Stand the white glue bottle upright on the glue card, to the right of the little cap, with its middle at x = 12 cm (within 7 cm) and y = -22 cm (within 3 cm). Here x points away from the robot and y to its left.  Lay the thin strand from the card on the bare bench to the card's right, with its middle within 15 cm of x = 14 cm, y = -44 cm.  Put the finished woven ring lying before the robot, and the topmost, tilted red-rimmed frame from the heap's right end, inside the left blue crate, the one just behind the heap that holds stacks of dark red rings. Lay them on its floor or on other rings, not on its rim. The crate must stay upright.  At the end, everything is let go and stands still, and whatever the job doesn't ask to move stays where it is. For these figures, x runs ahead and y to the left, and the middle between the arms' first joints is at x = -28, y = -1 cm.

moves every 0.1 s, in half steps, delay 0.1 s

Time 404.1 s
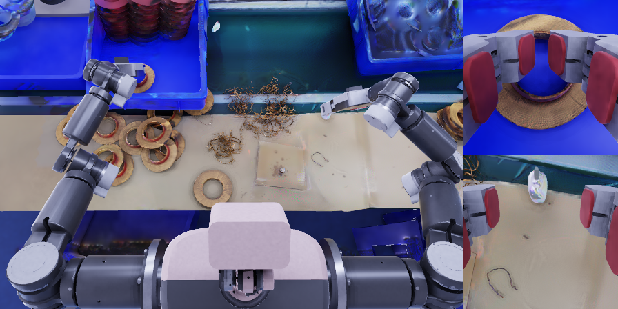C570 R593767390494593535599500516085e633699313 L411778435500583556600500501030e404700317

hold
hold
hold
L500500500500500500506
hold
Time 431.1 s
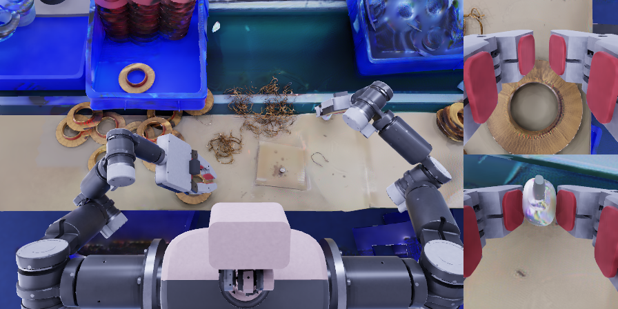C570 R590790399494593536599500516028e627710313 L485780328547588501501500400034e406733302

hold
hold
L500500500500500500507
L500500500500500500505
hold
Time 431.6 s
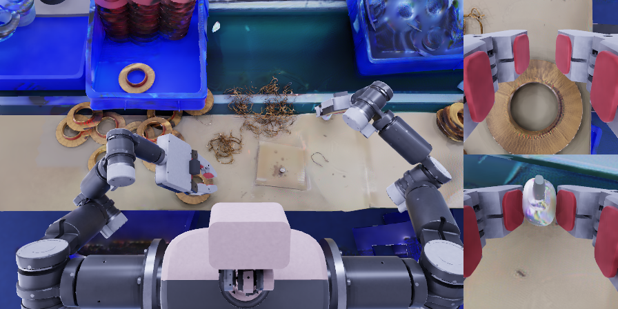C570 R590790399494593536599500516028e627710313 L485780328547588501501500400028e406733302

L500500500500500500506
L500500500500500500505
hold
L500500500500500500506
L500500500500500500506
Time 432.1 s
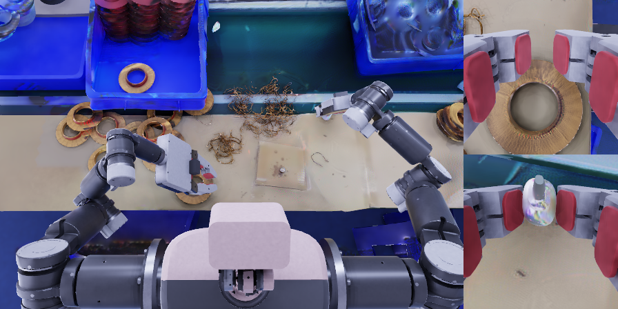C570 R590790399494593536599500516028e627710313 L485780328547588501501500400033e406733302

hold
hold
L500500500500500500508
hold
hold
